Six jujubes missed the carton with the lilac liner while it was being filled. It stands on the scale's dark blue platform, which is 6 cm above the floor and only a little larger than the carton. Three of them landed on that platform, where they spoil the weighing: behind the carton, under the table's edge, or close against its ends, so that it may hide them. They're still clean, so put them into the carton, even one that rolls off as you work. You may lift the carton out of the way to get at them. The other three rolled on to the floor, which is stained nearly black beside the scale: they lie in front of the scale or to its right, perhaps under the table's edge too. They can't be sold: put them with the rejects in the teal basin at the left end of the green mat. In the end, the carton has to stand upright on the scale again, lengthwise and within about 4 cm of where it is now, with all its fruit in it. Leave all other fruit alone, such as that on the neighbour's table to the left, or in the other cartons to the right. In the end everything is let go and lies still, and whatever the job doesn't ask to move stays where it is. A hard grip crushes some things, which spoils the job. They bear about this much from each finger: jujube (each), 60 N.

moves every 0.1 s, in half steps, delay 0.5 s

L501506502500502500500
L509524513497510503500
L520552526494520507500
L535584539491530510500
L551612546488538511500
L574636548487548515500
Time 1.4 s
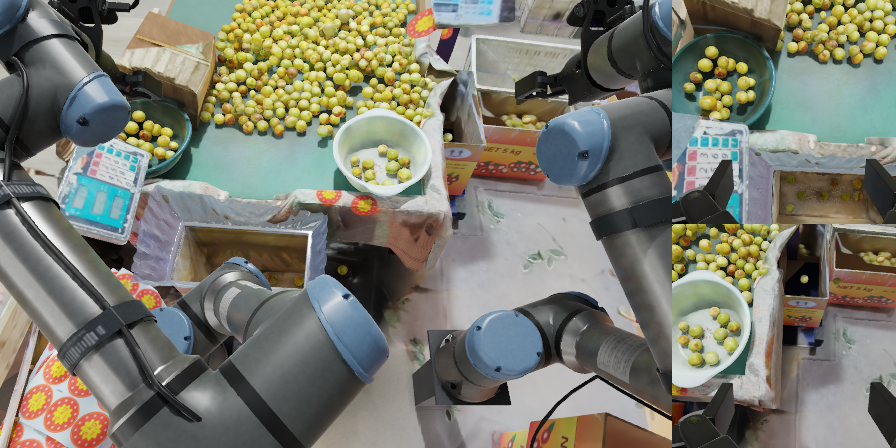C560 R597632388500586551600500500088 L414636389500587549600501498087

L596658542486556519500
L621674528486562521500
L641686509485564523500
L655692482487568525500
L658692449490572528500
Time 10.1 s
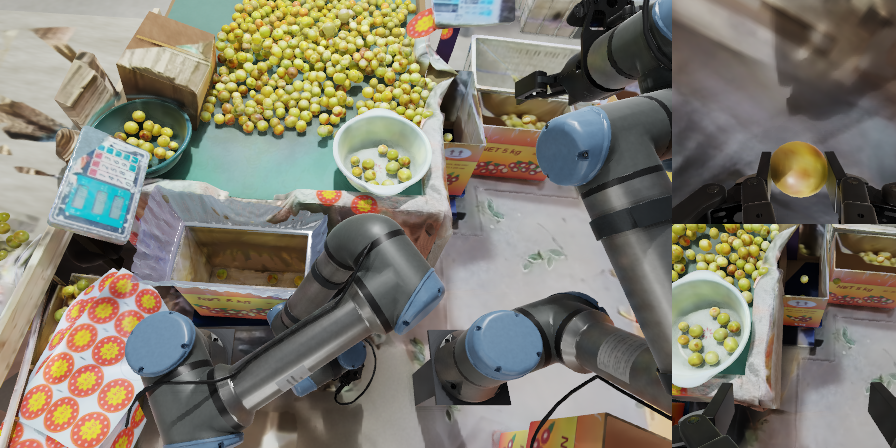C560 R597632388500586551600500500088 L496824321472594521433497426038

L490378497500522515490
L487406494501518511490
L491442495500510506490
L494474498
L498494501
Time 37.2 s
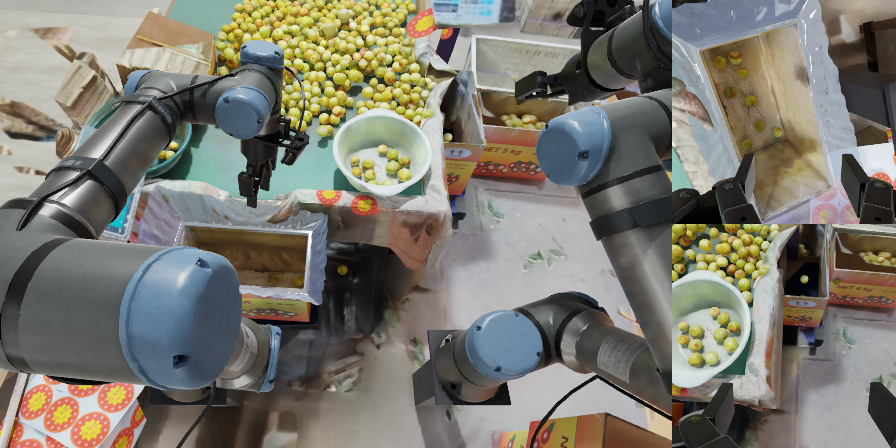C560 R597632388500586551600500500088 L463692374488595470470468410061

L623676469486550513500
L633702436487556515500
L627712403487560517500
L608712377491558518500
L579696362491556518500
L548668366493548517500
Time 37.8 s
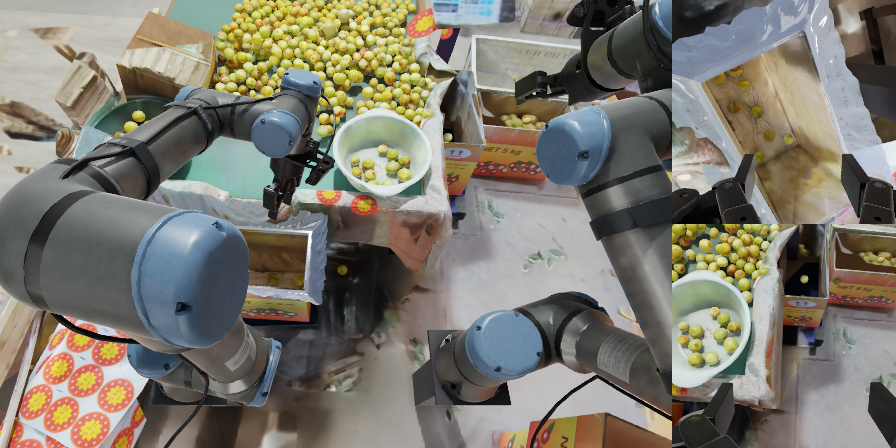C560 R597632388500586551600500500088 L476711374478593469456462419061

L525628389496538513500
L510582428497524510500
L501536467499510504500
L498508491
hold
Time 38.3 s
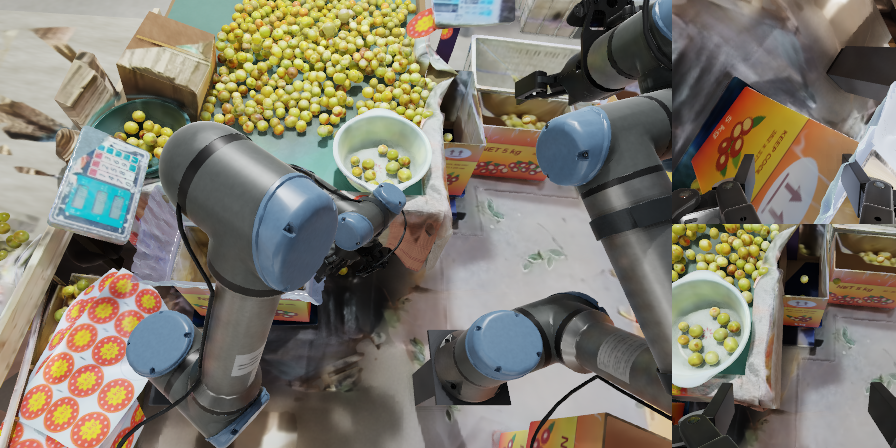C560 R597632388500586551600500500088 L501757349453585477431449449061

hold
hold
hold
L507510512504500499500
L519534543515500500500
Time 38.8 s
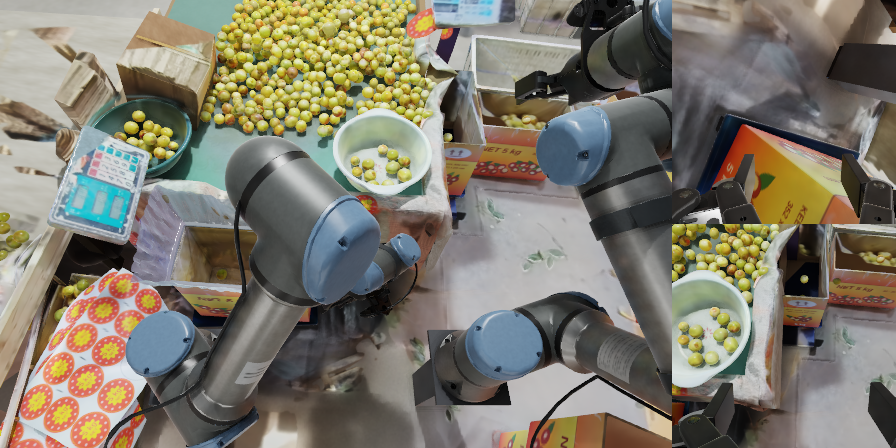C560 R597632388500586551600500500088 L503771337446583483427444460061

L539568584529498502500
L552602617541496501500
L561626638551494498500
L560644648557492496500
L553650644560490494500
L541648628560488494500
L526636605558486494500
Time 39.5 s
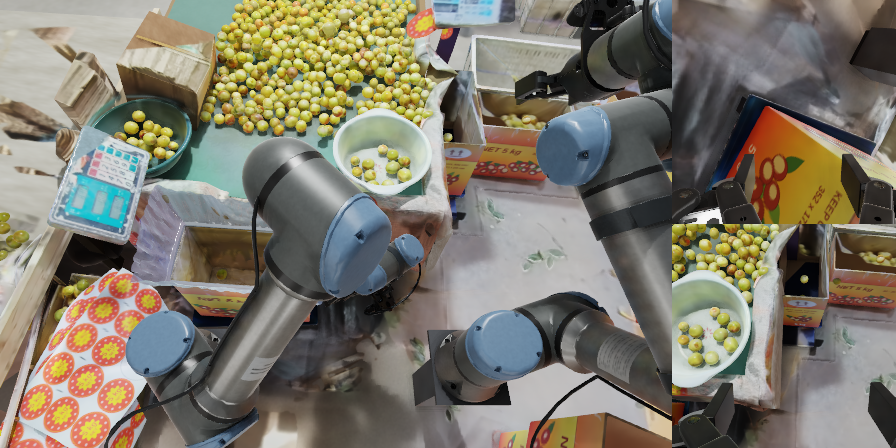C560 R597632388500586551600500500088 L507779347446584492428449453061

L514616581550488491500
L503590555540490493500
L498556530524494496500
L497526512511496499500
L499506502
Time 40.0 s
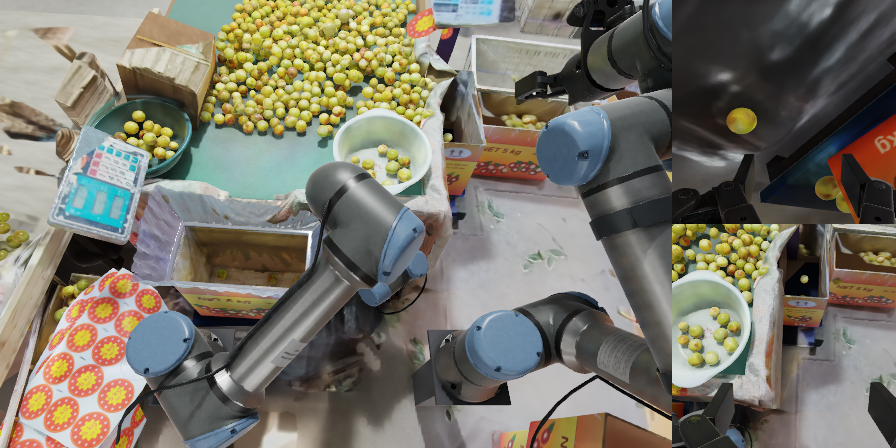C560 R597632388500586551600500500088 L519811379449582527431480431061

hold
hold
hold
L495510505
L489520509
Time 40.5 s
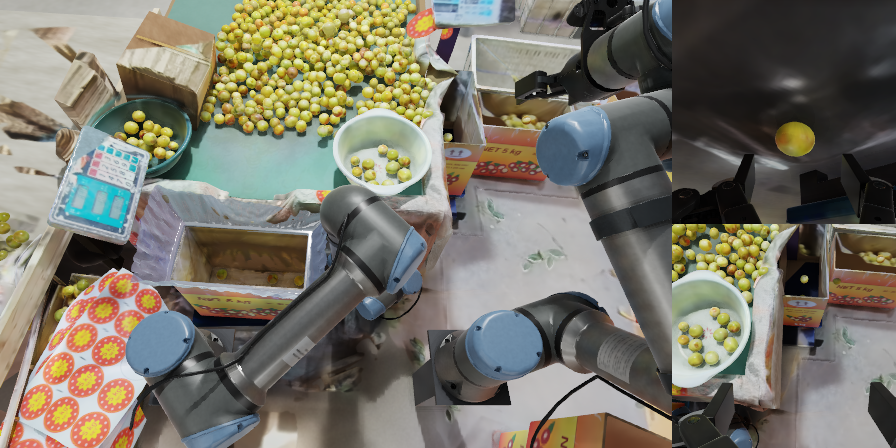C560 R597632388500586551600500500088 L520826389450576542435499424061

L487522511
L485522510
L485520510
L484522512
L488518511
L489518509
L490516507
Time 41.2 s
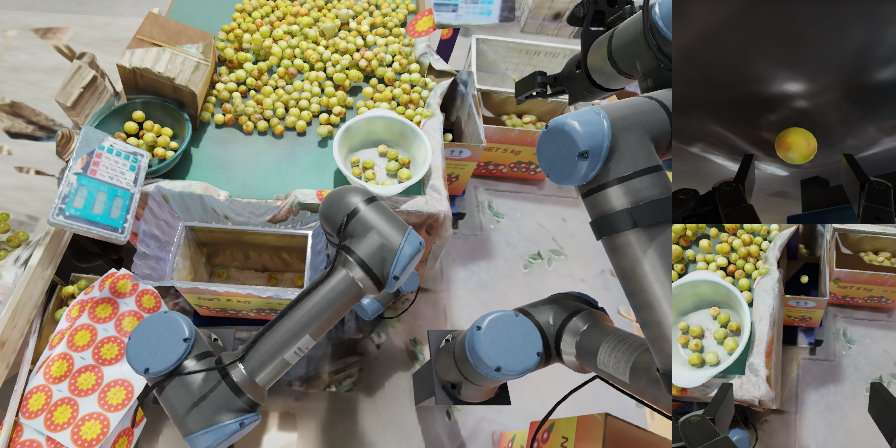C560 R597632388500586551600500500088 L519828391450576542435500424061

L490514507
L490512507
L492512506
L493510504
L498506501500500500460
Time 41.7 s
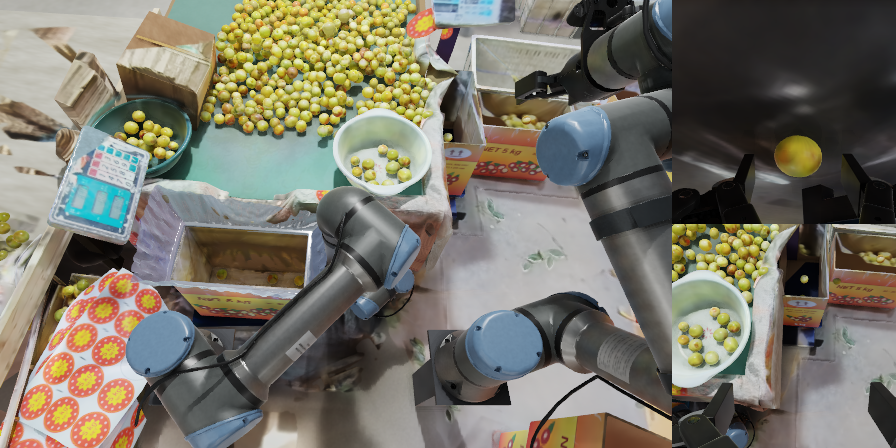C560 R597632388500586551600500500088 L516832393450576542435500424061

L498502499500500500460
L498500499500500500460
L498502499500500500460
L500502500500500500466
L500500500500500500466
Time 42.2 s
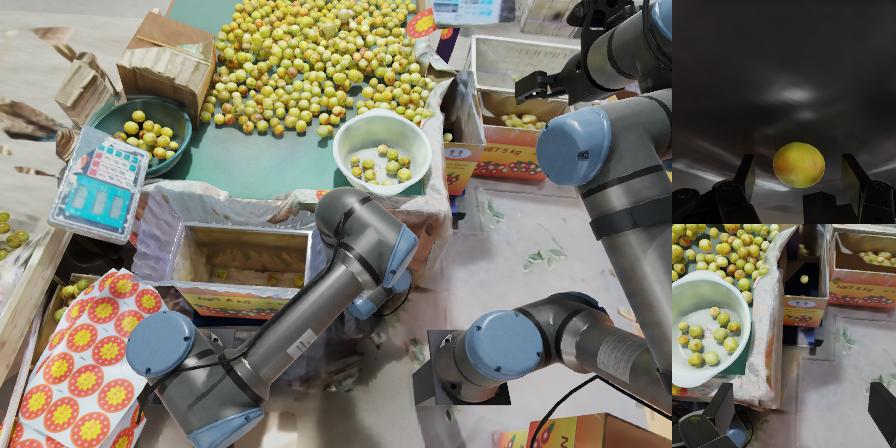C560 R597632388500586551600500500088 L515835394450576542435500424060

L500500500500500500466
hold
hold
hold
hold
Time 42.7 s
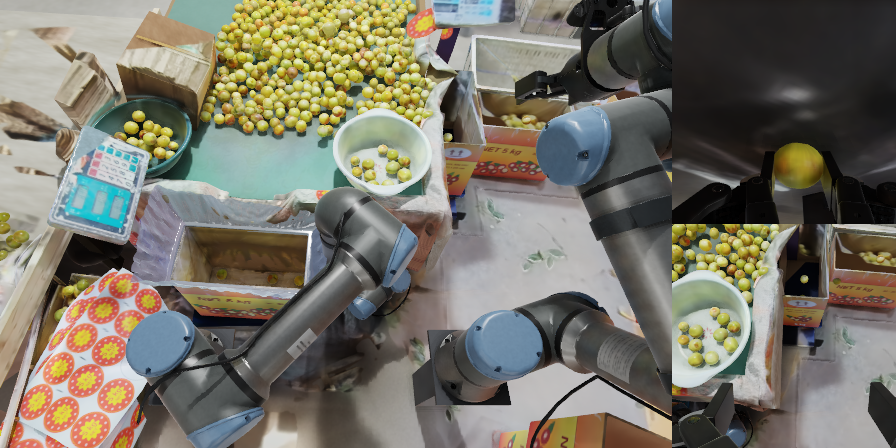C560 R597632388500586551600500500088 L515835394450576542435500424033

L503490497
L506478493
L509468492
L509474496
L506486500
L504494501
L502496501
L502496501
L504498501
L504498501
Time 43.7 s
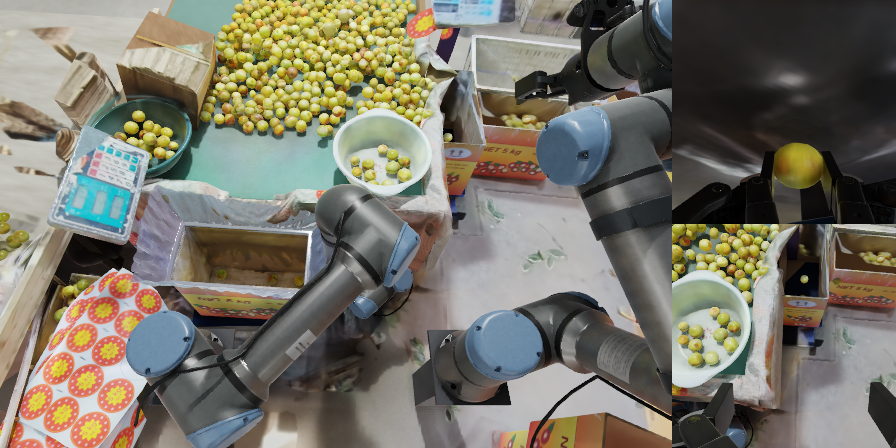C560 R597632388500586551600500500088 L515831393450576542435499424033

hold
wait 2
L500488492495504503490
L502458471483512510490
L499418439465524519490
L489380406451534526490
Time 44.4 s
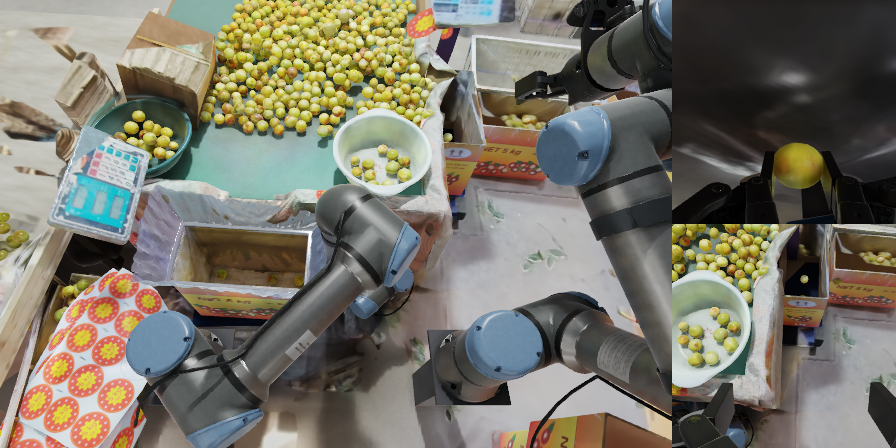C560 R597632388500586551600500500088 L516830393450576542435500424033

L473354376441540531490
L452342355437542532490
L436344347437540530490
L426360352443536525490
L431388378453528520490
L450430419469518514490
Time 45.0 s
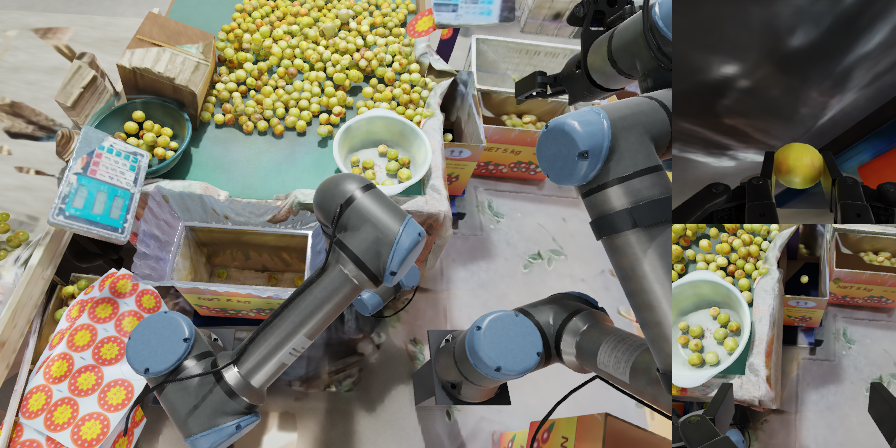C560 R597632388500586551600500500088 L514814381447578532425475438033

L477470464486508506490
L494494490
hold
hold
hold
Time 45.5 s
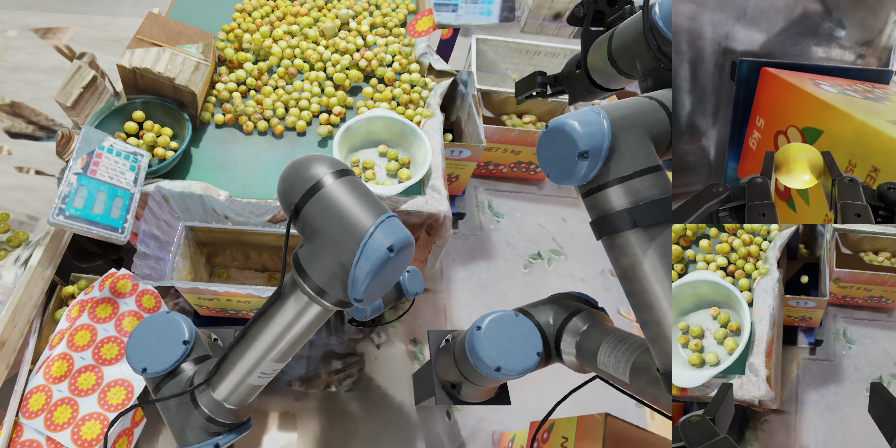C560 R597632388500586551600500500088 L500783349437576514423440480033

L502492507497496497490
L506468523486490492490
L512430547474480480490
L515388573464472467490
L512348591461466454490
L502310602463464442490
L487282604469464433490
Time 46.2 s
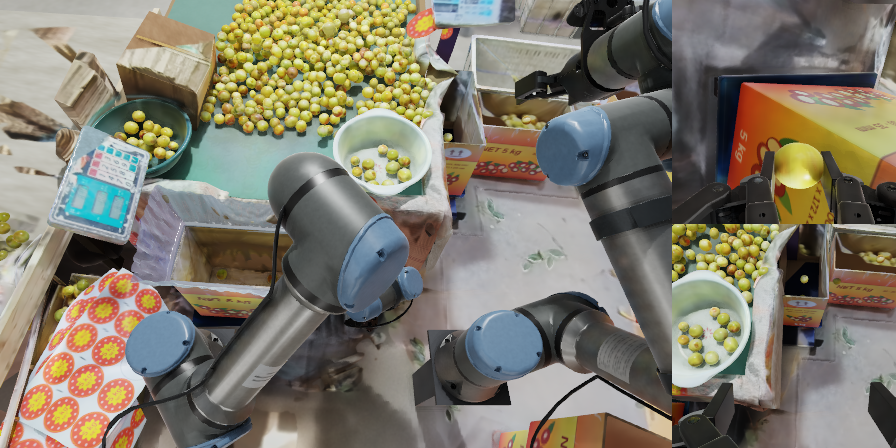C560 R597632388500586551600500500088 L498780347436577511423438484033

L472262600480466426490
L461258585492470427490
L458268567503474430490
L460296547511480441490
L464340531513484454490
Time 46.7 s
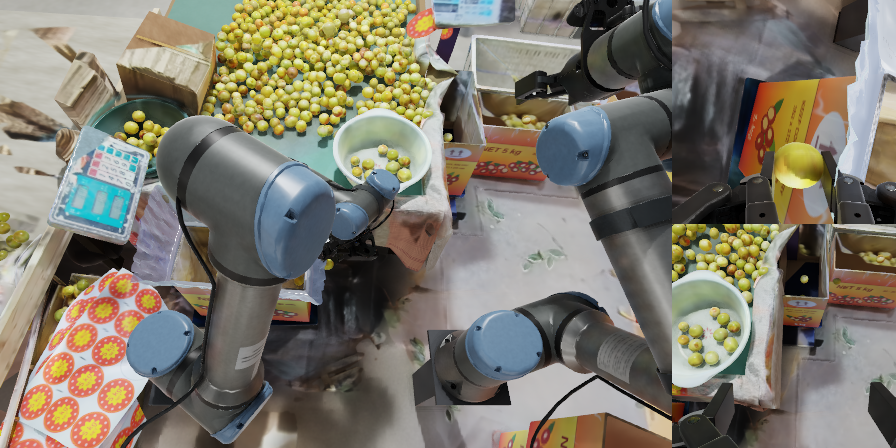C560 R597632388500586551600500500088 L500748365466591475410461479033

L477400516510490474490
L490458507505496489490
L498490501
hold
hold
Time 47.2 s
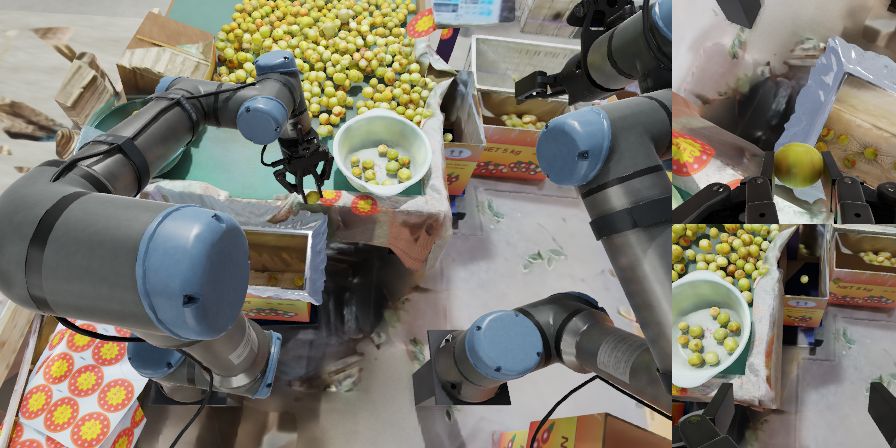C560 R597632388500586551600500500088 L492697381524593471409511460033

hold
hold
L482504528501496502490
L430514599506486508490
L347532696512474516490
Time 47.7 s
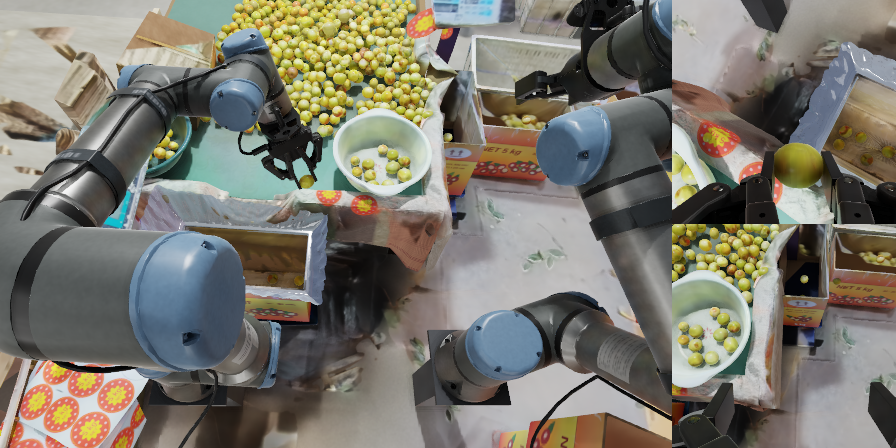C560 R597632388500586551600500500088 L490688382532591475411520458033

L250552764518462524490
L313540682512474518490
L258554677510470522490
L182574676511464528490
L214568651510468524490
L212572599506468523490
L193578571504468522490
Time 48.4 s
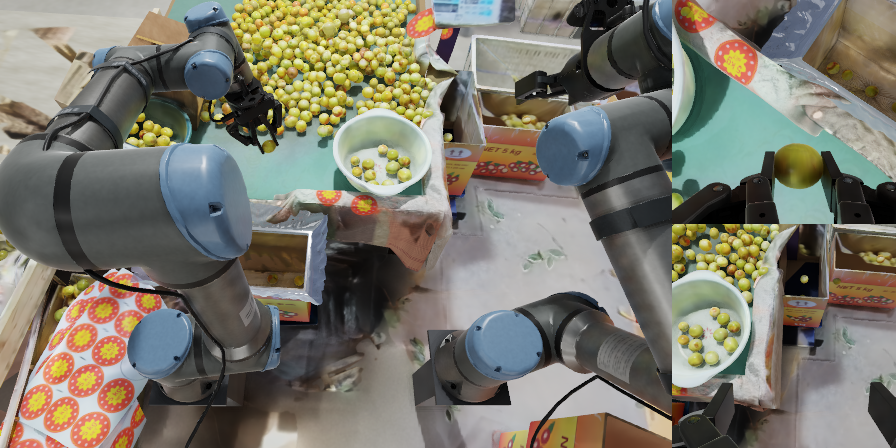C560 R597632388500586551600500500088 L460694416526596487418515445033

L232568557503472520490
L301556520502480515490
L367536506501486511490
L389532504502488509490
L475508499
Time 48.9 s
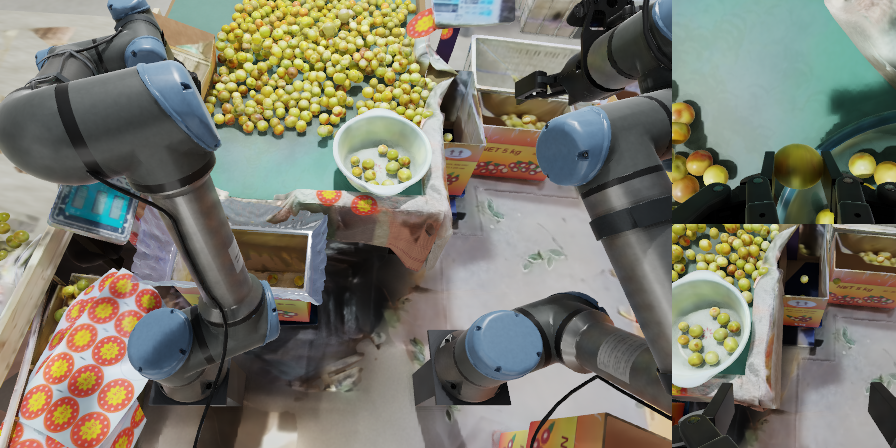C560 R597632388500586551600500500088 L399708448510600499431506427033

hold
hold
hold
L500510500
L500522500
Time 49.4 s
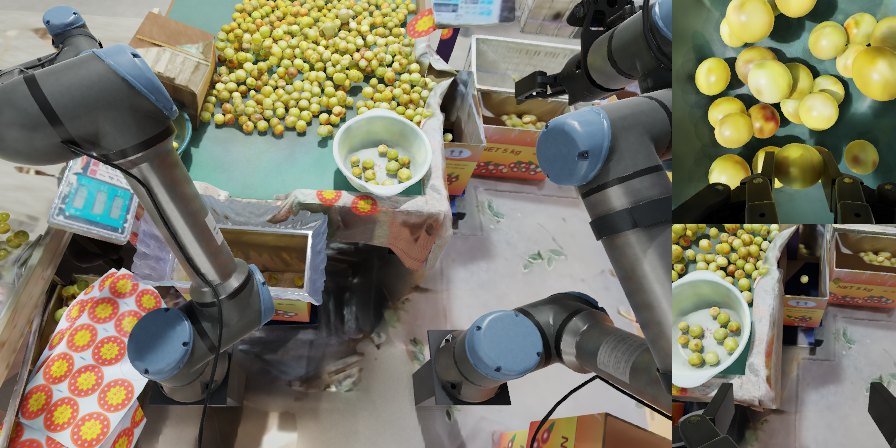C560 R597632388500586551600500500088 L359719453499600501442500418033

L500528500
L500528500
L498526499
L498524499
L499520498
L501512498498500499514
L501506498498500499510
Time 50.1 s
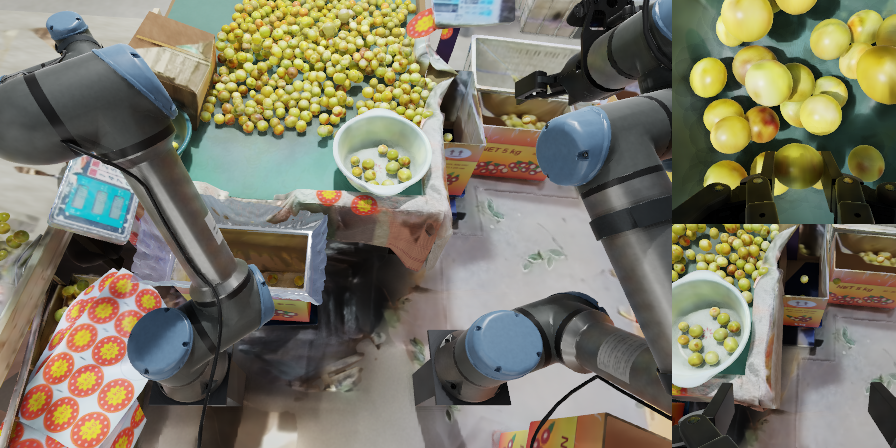C560 R597632388500586551600500500088 L359722453499600501442500418033

L500504500498500499510
hold
hold
hold
hold
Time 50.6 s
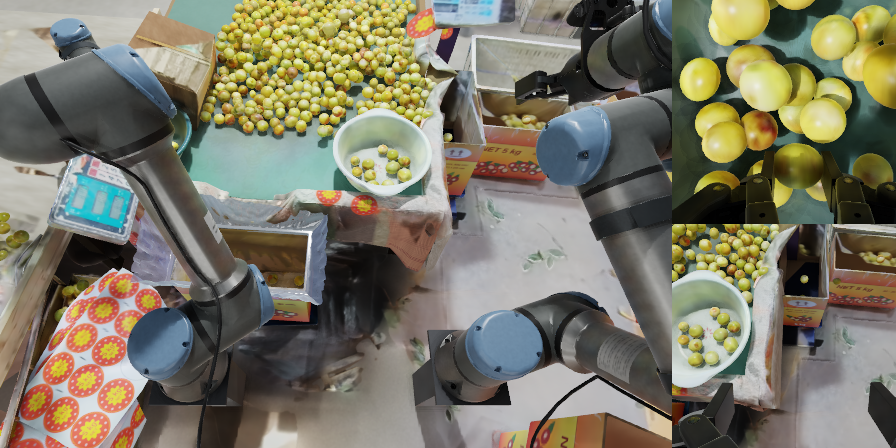C560 R597632388500586551600500500088 L359726453499600501442500418036

hold
hold
hold
hold
L500488500
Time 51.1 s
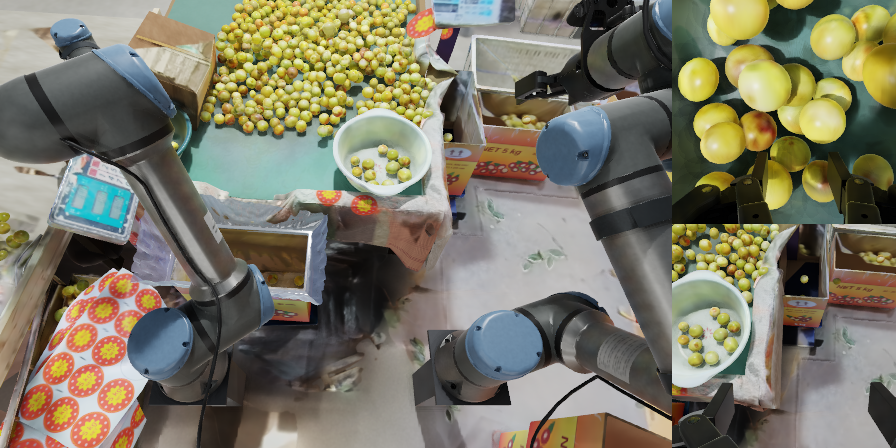C560 R597632388500586551600500500088 L359726453499600500442500418043

L500476500
L500466500
L499466502
L500472500
L500478500
L500486500
L499492502
L499494502
L500496500
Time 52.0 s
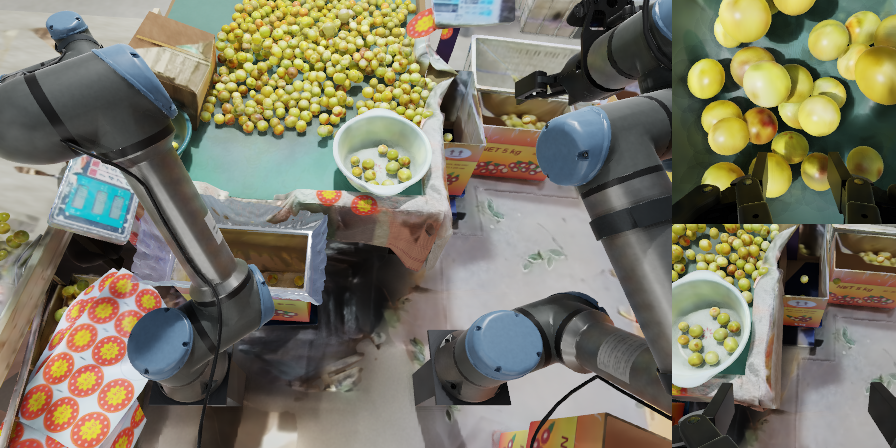C560 R597632388500586551600500500088 L359721453500600500442500418043

hold
hold
hold
hold
L521494500502504501500
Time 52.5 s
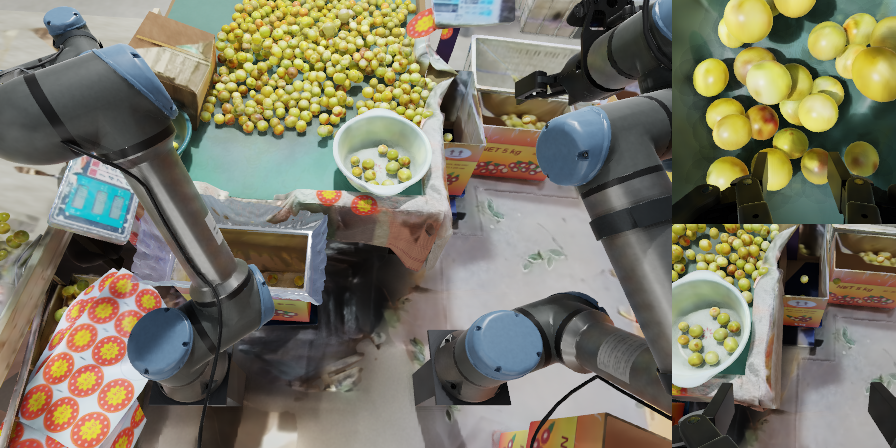C560 R597632388500586551600500500088 L359719453499600500442500418043

L584476497501516502500
L670454486501536504500
L750438463502552509500
L796434426504564509500
L697458442502544507500
L701462414502548507500
L720468376502558509500
